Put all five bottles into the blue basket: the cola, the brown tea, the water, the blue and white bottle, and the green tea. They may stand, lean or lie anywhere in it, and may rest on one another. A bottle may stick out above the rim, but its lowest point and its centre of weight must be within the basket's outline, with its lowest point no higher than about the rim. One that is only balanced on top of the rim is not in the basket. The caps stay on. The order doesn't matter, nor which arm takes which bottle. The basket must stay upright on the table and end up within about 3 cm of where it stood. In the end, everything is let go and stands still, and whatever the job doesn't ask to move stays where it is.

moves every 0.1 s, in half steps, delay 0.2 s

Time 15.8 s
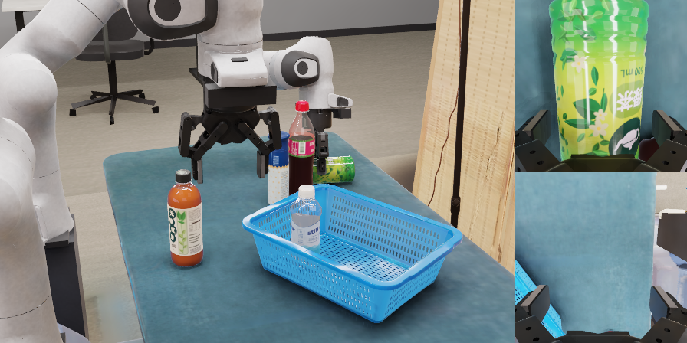C523 R490600475498600501403499475085e376514446 L537666641503596472513471405085e442548611

hold
hold
hold
L500502500502500499460
L500502500502500499460
L498502501500500500460
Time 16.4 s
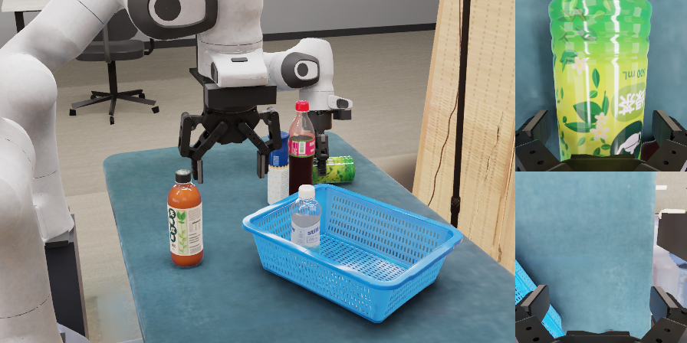C523 R490600475498600501403499475085e376514446 L537667641503596472513472405083e442548611

L498500501500500500460
L500484500500500500460
L500468500500500500460
L500438500500500500460
L500420500501498502460
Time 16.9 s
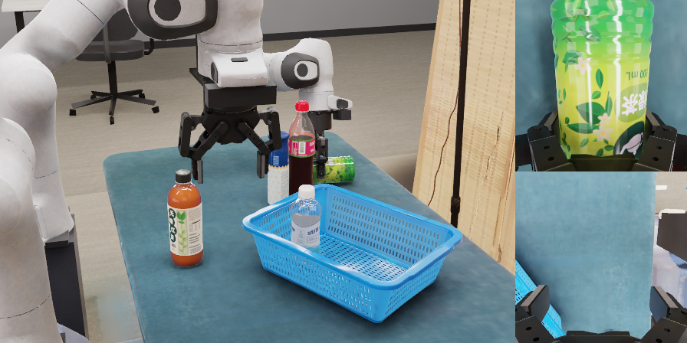C523 R490600475498600501403499475085e376514446 L537666641504596472513472405060e442547611

L499398498
L499388498
L499380498
L499380498
L500384494503502501490
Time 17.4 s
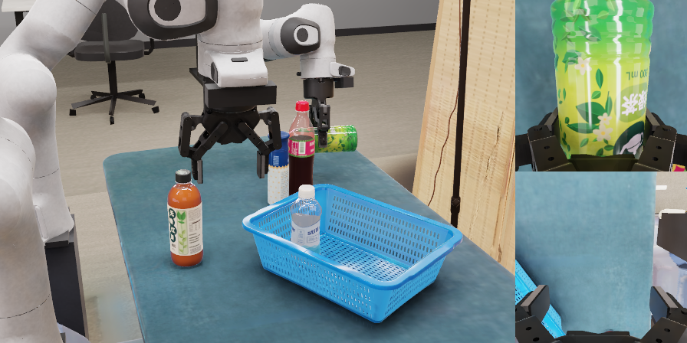C523 R490600475498600501403499475085e376514446 L538643640504596472514472405060e436538607

L502384489506502500490
L501384478507502502490
L501386472507502502490
L504410456507502502490
L508430442507500502490
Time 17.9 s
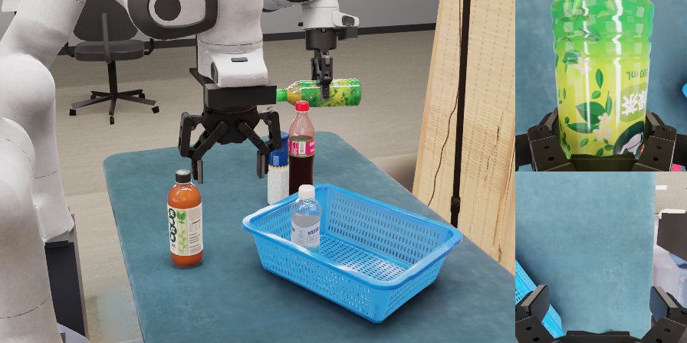C523 R490600475498600501403499475085e376514446 L538613637503597475512475404060e430528602

L507468430505500502490
L508490432504502501490
L507504436
L507504436506500498490
L507500434506500500490
